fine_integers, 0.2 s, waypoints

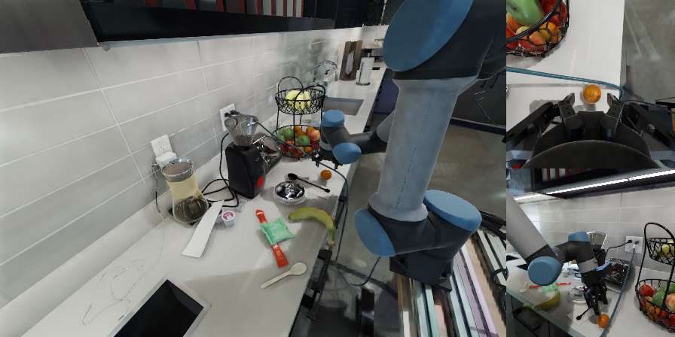R 333 -317 79, 4 -38 -93, -100 -6 -1, 67. Camera 228 529 607, 43 -72 -55, -88 -47 -7
33252,-31702,7902,20788,-19567,4210,6750

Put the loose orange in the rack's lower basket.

32980,-30979,6373,20505,-19814,3948,7240
